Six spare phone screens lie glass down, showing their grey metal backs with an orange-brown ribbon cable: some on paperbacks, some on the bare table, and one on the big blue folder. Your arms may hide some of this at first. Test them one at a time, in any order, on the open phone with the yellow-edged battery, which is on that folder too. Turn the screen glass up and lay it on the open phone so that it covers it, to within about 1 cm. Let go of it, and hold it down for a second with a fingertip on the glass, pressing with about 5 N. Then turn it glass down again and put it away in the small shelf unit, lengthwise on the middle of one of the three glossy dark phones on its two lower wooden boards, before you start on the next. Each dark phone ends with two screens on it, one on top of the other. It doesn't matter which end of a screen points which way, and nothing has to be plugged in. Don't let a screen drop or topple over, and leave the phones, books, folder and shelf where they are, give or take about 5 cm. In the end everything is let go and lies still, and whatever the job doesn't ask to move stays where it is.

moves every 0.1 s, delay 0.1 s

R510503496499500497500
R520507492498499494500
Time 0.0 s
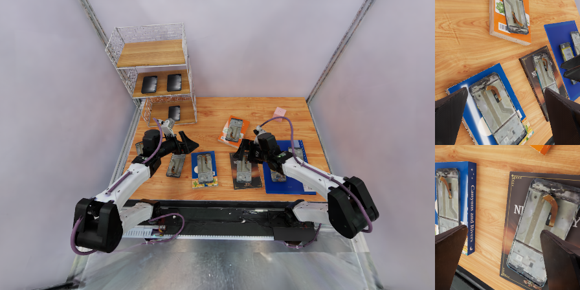C560 R527694346451568554585552512084 L466676355562537569574442465084

R535506490498501491500
R544502489499502491500
R543497490500502492500
R544496491501502493500
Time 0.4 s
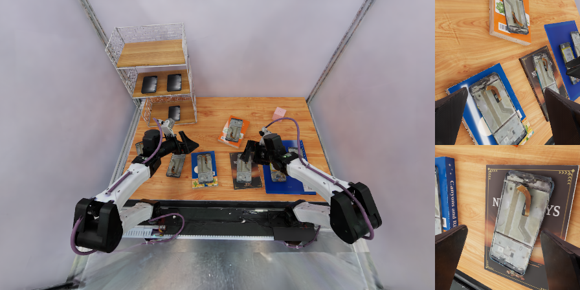C560 R535696345457572554588547508084 L466676355562537569574442465084

R544498490501501493500
R545499489500501492500
R545497490501502492500
R543496492501501493500
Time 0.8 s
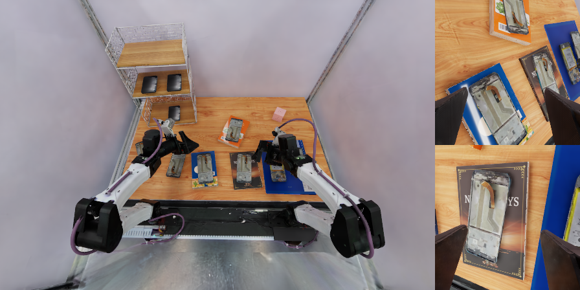C560 R552694344467574559592539503084 L466676355562537569574442465084

R543497492501501493500
R544497492501502493500
R542496493502501493500
R542494494502501493500
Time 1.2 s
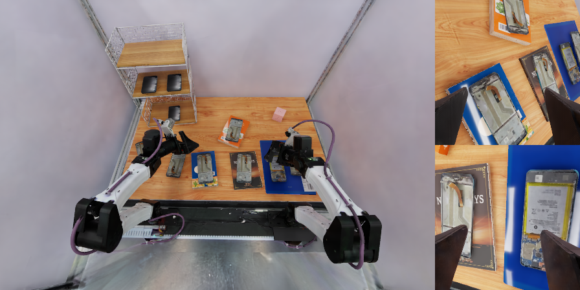C560 R565693344475575561594534497084 L466676355562537569574442465084

R527495495502499495500
R527494497502499495500
R529491499504500495500
R538488500505502494500
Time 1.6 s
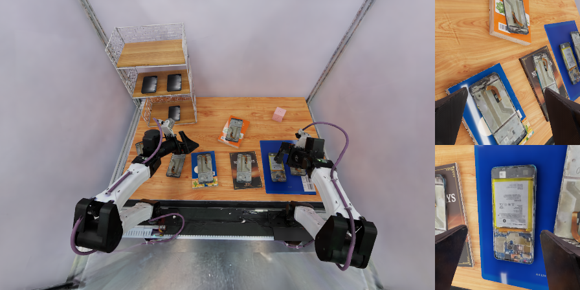C560 R579694342484576563596527492084 L466676355562537569574442465084

R531487502505502495500
R529485503505501494500
R531483505505501494500
R541481506506503493500
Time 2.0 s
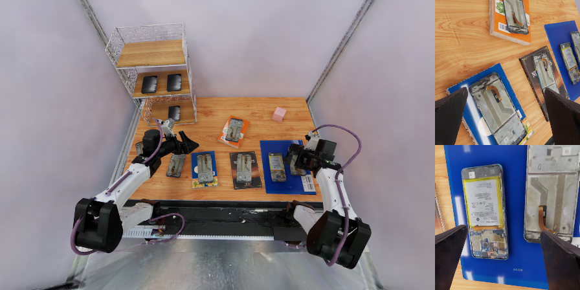C560 R590694340492576564596522486084 L466676355562537569574442465084

R536482507506503494500
R532486508506504494500
R528487509506504495500
R530487511507505495500
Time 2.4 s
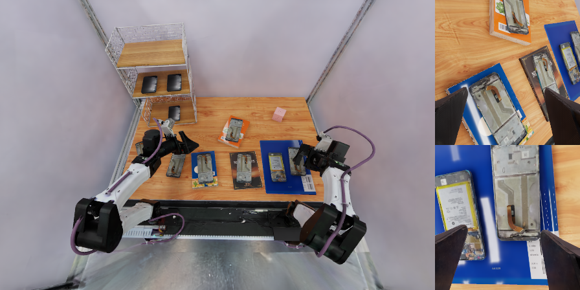C560 R600693339500576565596518479084 L466676355562537569574442465084

R524486512507504495500
R512490513507501496500
R503494513507499496500
R499498511506499497500
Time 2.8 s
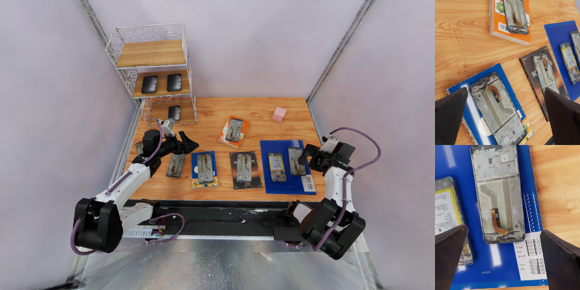C560 R607693339506575566595516473084 L466676355562537569574442465084

R497502508505499498500
R495503505503500499500
R496501504503500499500
R495500504503500499500
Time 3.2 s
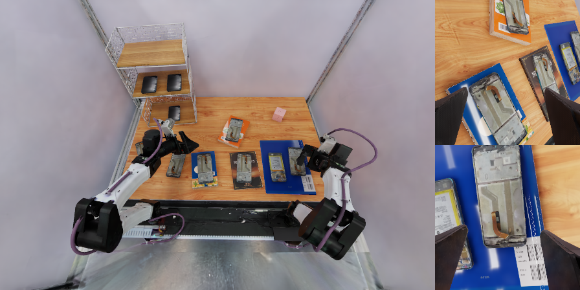C560 R606695339506574567596515475084 L466676355562537569574442465084

R495501503503500499500
R496500503
R497498504
R500496505503501499500
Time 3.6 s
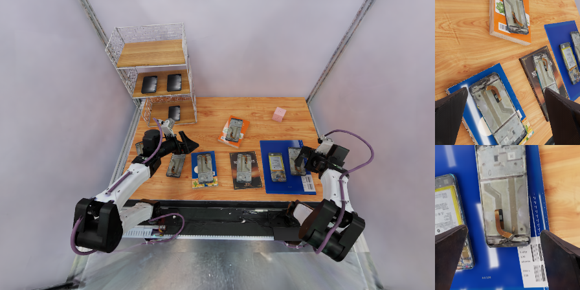C560 R604697339505574567596516476084 L466676355562537569574442465084

R500495505503501499500
R501495505503501499500
R501495505
R501496504
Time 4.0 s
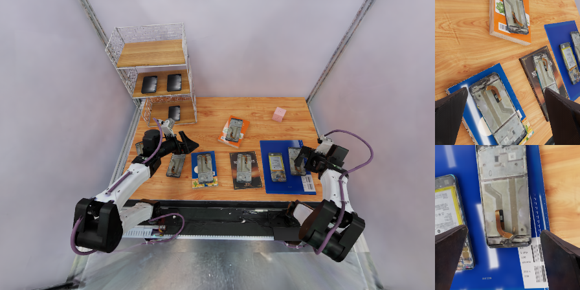C560 R604697339505574567596515476084 L466676355562537569574442465084

R500497503
hold
hold
hold
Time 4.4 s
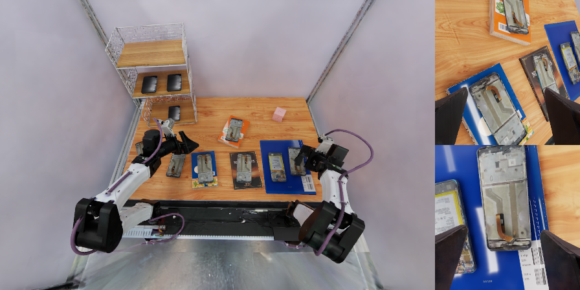C560 R604696340506572569596515476084 L466676355562537569574442465084

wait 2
R502503502501499499500
R504505505503499498500
R505514506503499497500
R505520506502499497500
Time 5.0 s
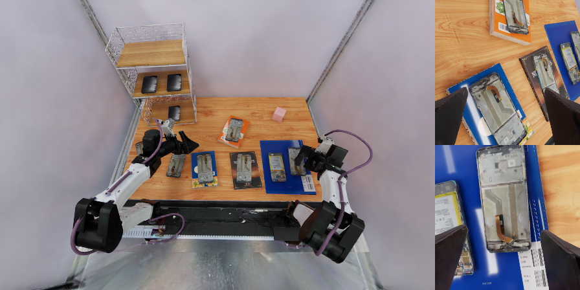C560 R604697341507571570596515476084 L466676355562537569574442465084

R504526505501499498500
R504526505
R504516505502498497500
R504512505502498497500
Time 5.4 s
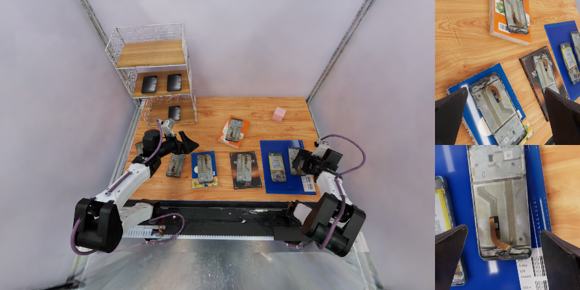C560 R604705340506572569596515476084 L466676355562537569574442465084

R503509505502499497500
R503508504
R500509501499499499500
R499508500
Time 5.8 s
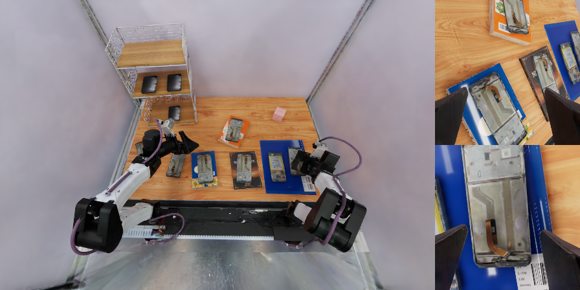C560 R605708341507571570596514476084 L466676355562537569574442465084

R497506500499498499500
R495506500498498498500
R495505499498494494500
R496505499498492490500
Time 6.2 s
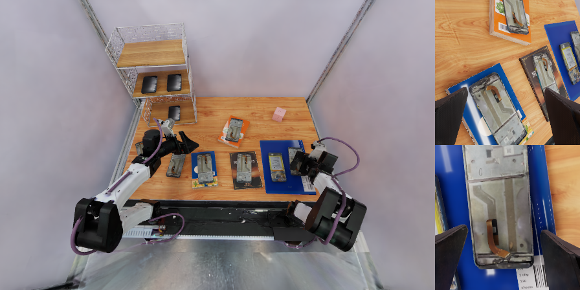C560 R604710341507571570596513477084 L466676355562537569574442465084

R497506496498490488500
R497507495498488487500
R497506495498490490500
R497505495498492492500
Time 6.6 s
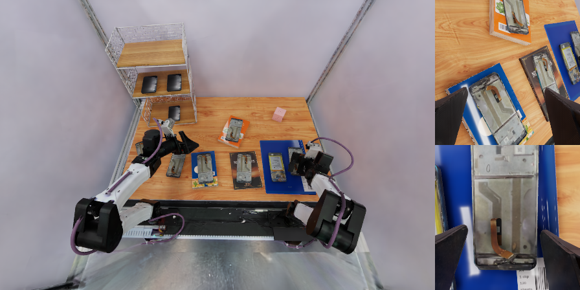C560 R602711341508571570599503485084 L466676355562537569574442465084

R498504496498495495500
R499503497498497497500
R500503497498498498500
R500503498
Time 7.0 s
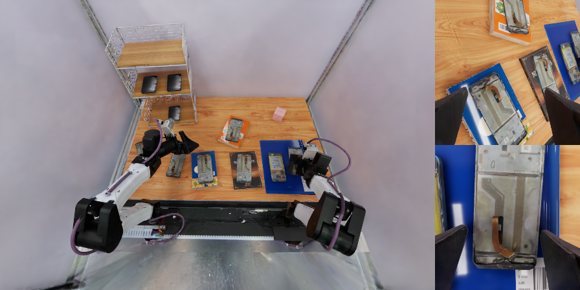C560 R601711340508571570599499490084 L466676355562537569574442465084

R500502498
R499502498
R499502498
R499502498
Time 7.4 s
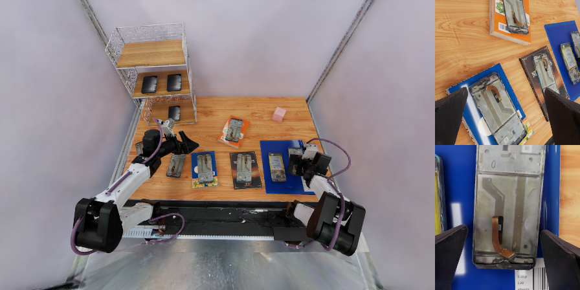C560 R601711340508571570600498491084 L466676355562537569574442465084

R500502498
R500502498
R500501499
R500501499
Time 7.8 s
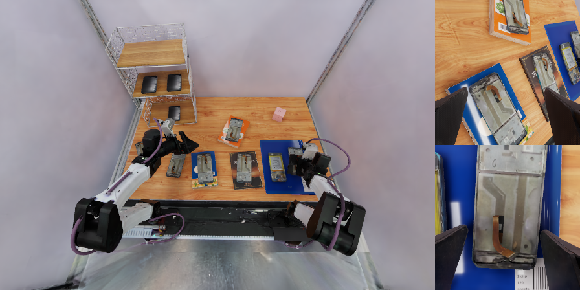C560 R601711340508571570600497492084 L466676355562537569574442465084

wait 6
R500501499499501501477
R500501499499501501477
R499501499499500501483
R499501499500500501486
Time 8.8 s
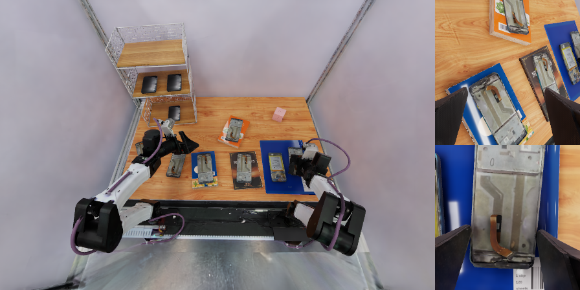C560 R602712340509571570600496491076 L466676355562537569574442465084

R499501499499500501486
R499501499500500501486
hold
hold
R498501499
R498501500
R498501500
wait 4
R498492499499500502490 L502503493498506503500
R498484497 L504506487496511506500
R498469497500500502490 L507501485496517508500
R499456498503500500490 L510491487497521509500
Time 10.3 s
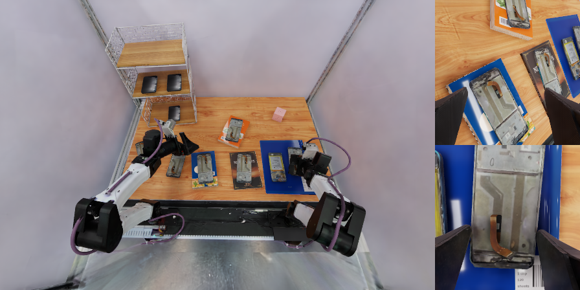C560 R601711339507573568600499491076 L466678353563541566574444463084

R502452502506500498490 L510486490499520507500
R502444510510497496490 L510484490500520507500
R499441514511495495490 L510485488499521507500
R498445515511494495490 L509486489498520507500
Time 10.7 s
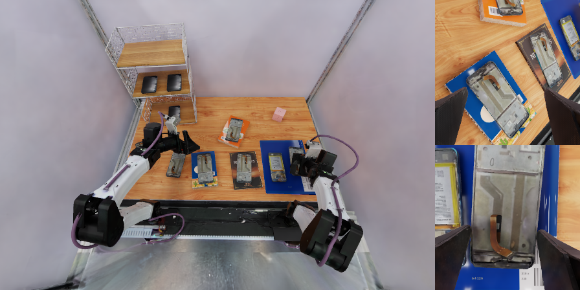C560 R599702336505574567600502491076 L468674352570546555572449452084

R488450515511488496490 L510481489499522508500
R476456515511483497490 L511479486498525508500
R463464514510477498490 L513476484498528509500
R456468515511473499490 L514475482497530509500
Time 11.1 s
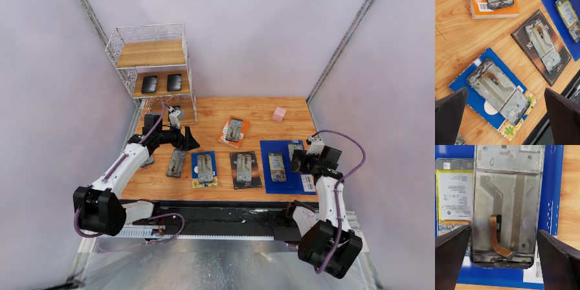C560 R594694337498572569600505499076 L470668353574552544567455441084

R470471515511479498490 L511485479496524507500
R470472516511479498490 L511485479496523507500
R467470518512478499490 L511483480496524507500
R473471519513481498490 L511483484497520504500
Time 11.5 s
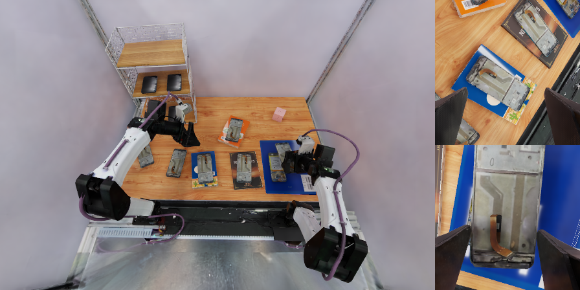C560 R583692336481572566598510518076 L473662352576559528557461428084

R468470519513479499490 L513482489500518502500
R466469519514478500490 L514486489501516501500
R471470519514480499490 L514486492501514500500
R467468520514478501490 L514494488501512499500
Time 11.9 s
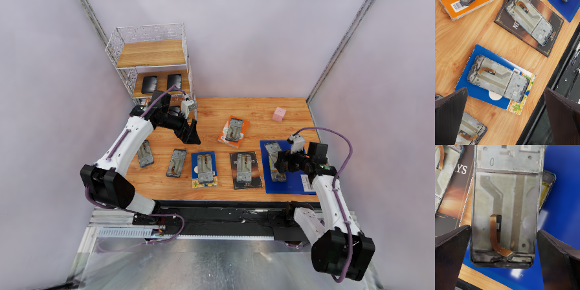C560 R572691337466571562593514536076 L476657353576562519548465420084

R464468520514477501490 L511505480499510499500
R469469520514480501490 L509506479498508499500
R464468519515478502490 L508508477497508499500
R462468518515478503490 L507504477499507498500
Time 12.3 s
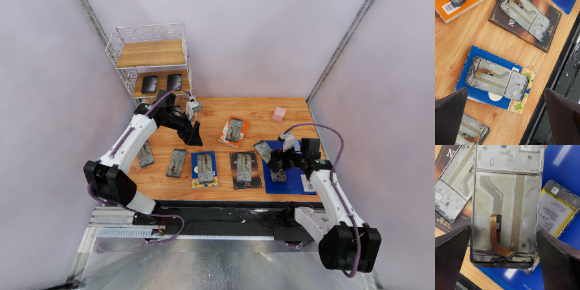C560 R563689338452569555584517551076 L478659351576564514544466417084

R467469519516481502490 L505501479499506498500
R462467519516478504490 L505498482500505498500
R460467520517477505490 L505493488501504497500
R465467521517480505490 L505493489501504497500
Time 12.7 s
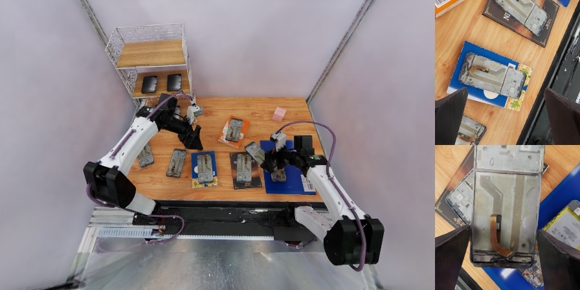C560 R553688337441567545574521564076 L478662348576565511542465416084

R460466520517477506490 L505494490500504497500
R457466519517476507490 L505494490500504497500
R463467519517480506490 L505494491500503497500
R458467517517477507490 L504495492500502498500
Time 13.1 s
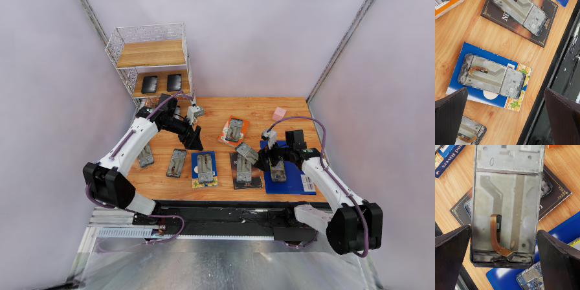C560 R543686338431564533560524577076 L479661347576564510540466415084

R456467515517476509490 L502497494
R462468516516479508490 L501499497
R457469514515477509490
R455469512515476510490 L499502500
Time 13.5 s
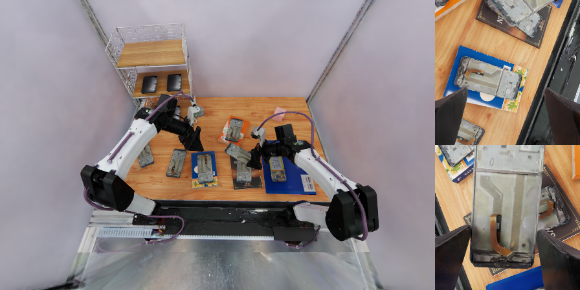C560 R533684338423561521544526586076 L480659345578562510538466414084

R461470512515480509490 L499503500
R457471509514477510490 L499502500
R455471507513476511490 L499502500
R461471509513479510490 L499502501
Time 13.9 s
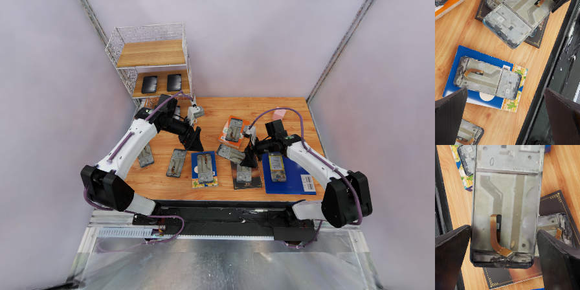C560 R525682338419558509530527592076 L479660345578562510538465414084

R458472505511477511490 L499502501
R459473501510476511490 L500502501
R463474502510479511490 L500502501
R463475502510480511490 L500501501
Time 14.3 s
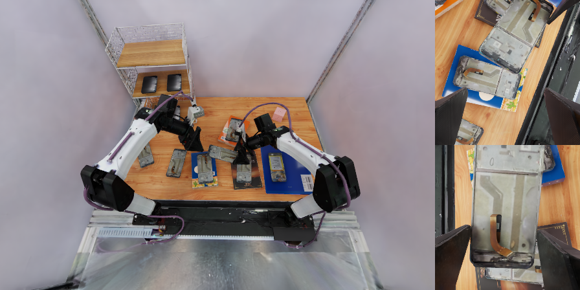C560 R513680340416553493509527596076 L479660345578562509538465414084

R468476501509482511490
R467474503509483511490
R469475503509484511490
R474477502508487510490
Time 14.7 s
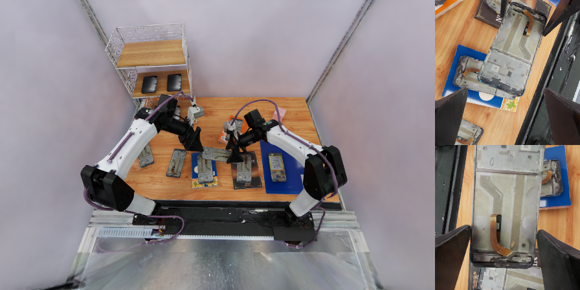C560 R506679340415550482496527596076 L479660345578562509538465414084

R478478503508489509490
R480478504509491509490
R480478504509492509490
R481478504509492509490
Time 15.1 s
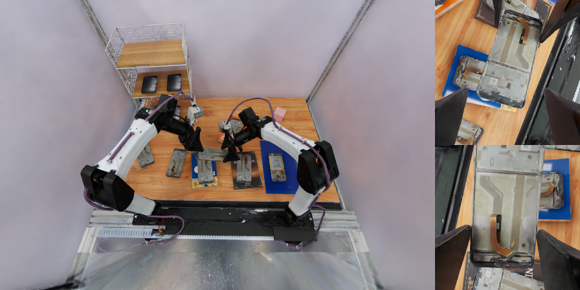C560 R501678340416549476488527596076 L479660345578562509538465414084

R480478505509492509490
R483478505509493509490
R485479504508494509490
R487479502508494509490
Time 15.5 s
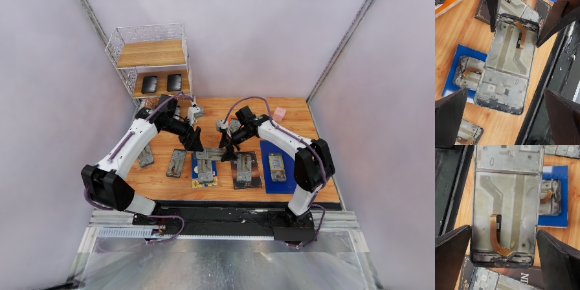C560 R498678341416548474485526595076 L479660345577563509538465415084

R488479503508495509490
R488479503508495508490
R488479502508495508490
R488479502508495508490
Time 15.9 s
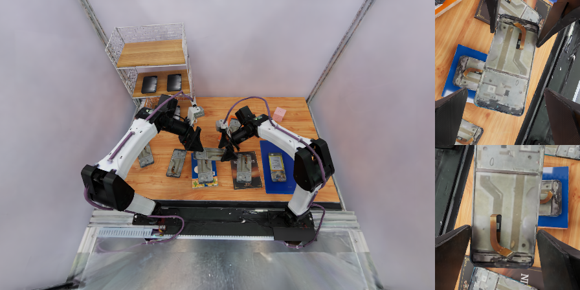C560 R498677341416548474485526595076 L479660345577563509538465415084

R490482502507496508490
R493487502505497506490
R497492503504499504490
R498494503504499502490
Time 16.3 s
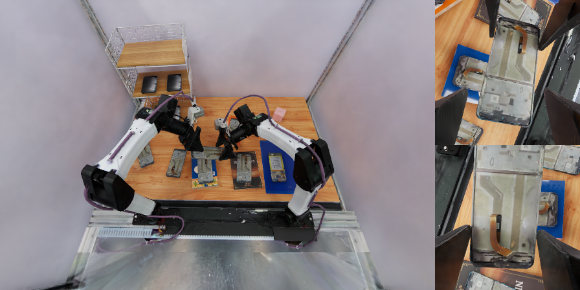C560 R495674341415544472480521596076 L479660345577563509538465415084

R499495502503500501490
R500496502
R501498500
R501498500
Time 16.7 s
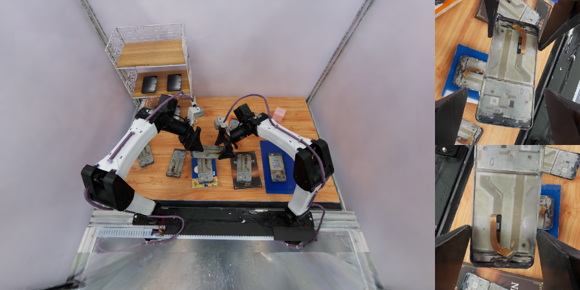C560 R495673342414544472479519596076 L479660345577563509539465415084

R501498500
R501498500
hold
hold
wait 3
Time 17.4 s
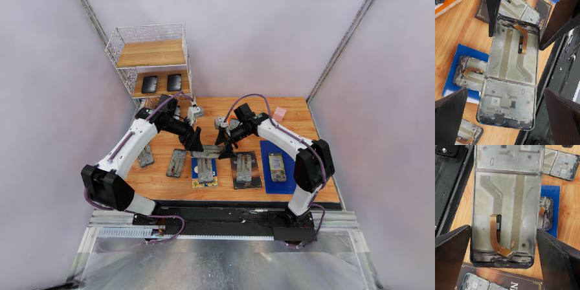C560 R495672342414543473478518596076 L479660345577563509539465415084

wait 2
L500502500500501499500
L500504500
L499508499500502498500
L499513497
L499515495
L499512493500503498500
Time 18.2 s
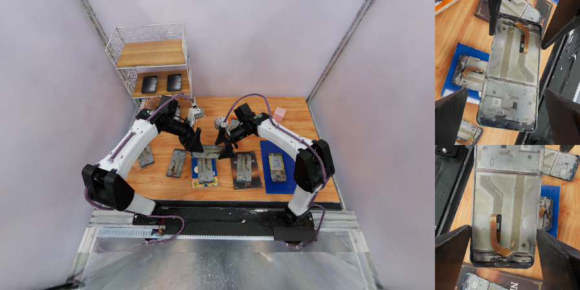C560 R495672342414543473478518596076 L479662345577563508539464415084

L500504493502503497500
L501499493503503497500
L500497492506505497500
L500495490510508497500
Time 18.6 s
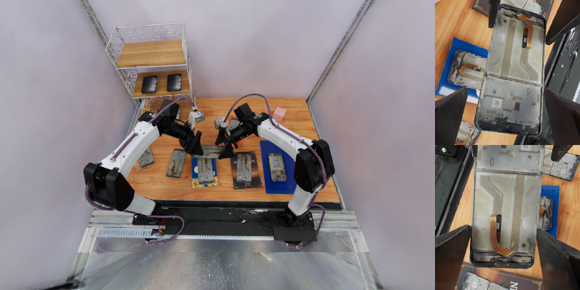C560 R495672342414544473479517596076 L479666344577564507539462416084

L499495490514512497500
L499495489516514497500
L500496491516515497500
L500497491514514497500
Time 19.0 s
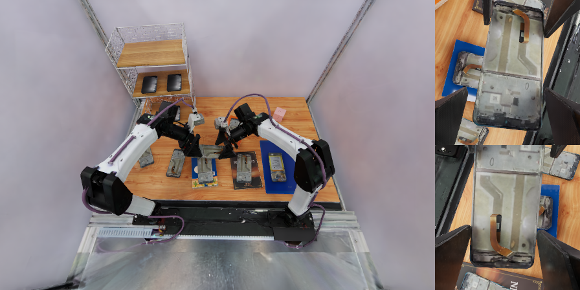C560 R495672342414544473479518596076 L478666342577564507534469411084

L501497492511512497500
L500498493509510498500
L500498492506508498500
L500499492504506499500
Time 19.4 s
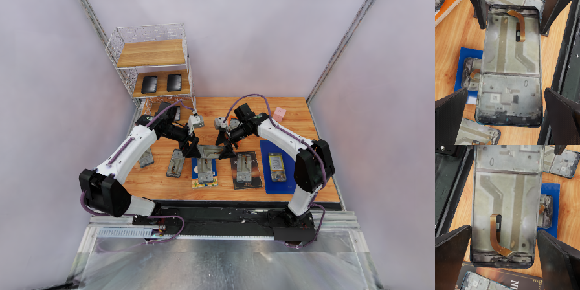C560 R495673342415545473479518596076 L478665342579562507525479405084

L500499492502504499500
L499500492502503499500
L499500492501503499500
L499500492501503499500
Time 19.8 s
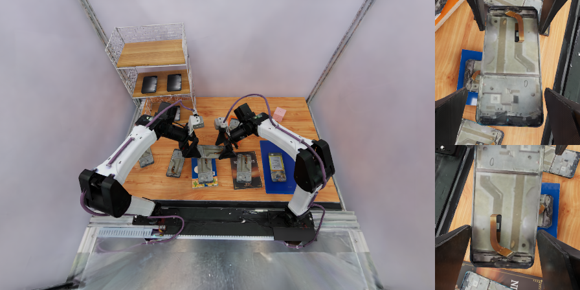C560 R495673342415545473479518596076 L478665342579561507523481404084

L500501494
L500500496
L501498498
L502497499
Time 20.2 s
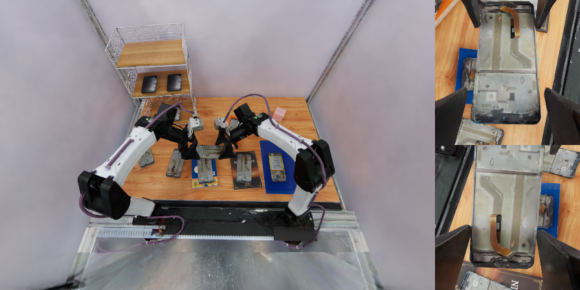C560 R495673342415545473479518596076 L478666340579561505521482404084

L502497500
L501497500
L501498500
L501498501
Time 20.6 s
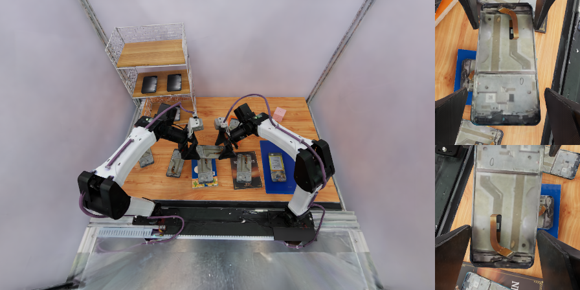C560 R495672342415544473479518596076 L478665340579561505520481404084

hold
hold
hold
L500499501500499500477
L500499501500499500477
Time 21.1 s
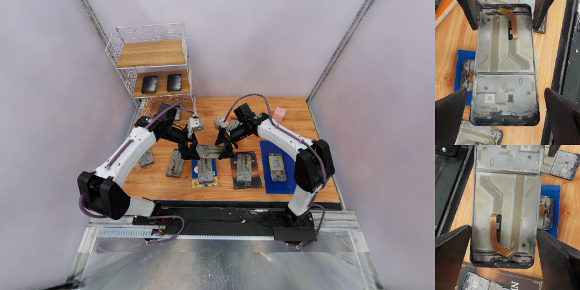C560 R495672342414544473479518596076 L478665340580560505520481404084

L500499501500499500483
L500500501500500500487
L500499501500500500487
L500499501500500500487
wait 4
R500501500500500500514
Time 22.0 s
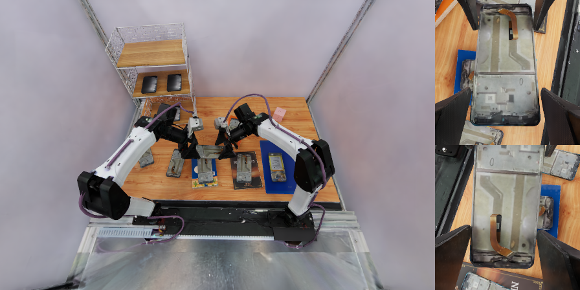C560 R495672342414544473479518596076 L478665340579560505520481404076

R500501500500500500509
R500501500500500500508
hold
R503500500
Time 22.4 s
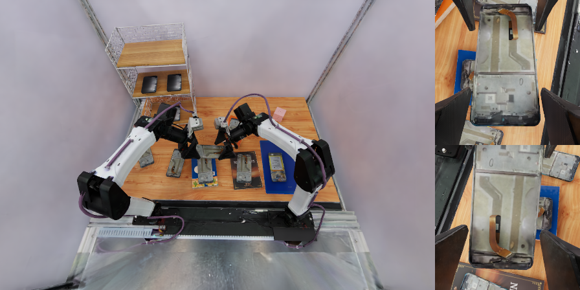C560 R495672342414543473478517596083 L478665340580560505520482404076

R505499501498501499500
R508492505499502499500 L502496503498499500490
R511487507499502499500 L504492505497498500490
R511476511504505500500 L503489507492494500490
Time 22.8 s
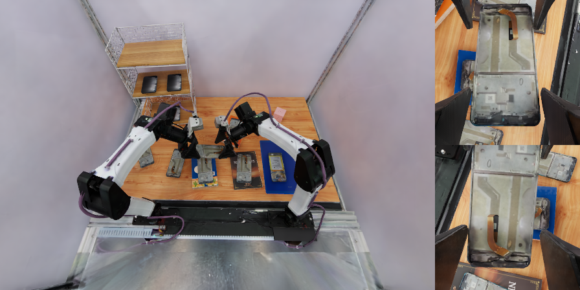C560 R495670343414543474479516596083 L478664340580560505520481404076

R510468513509508501500 L501491506488491500490
R507476507508507500500 L500497502488493500490
R505473504513509501500 L498500500483491500490
R504477503516512502500 L498501499479488499490
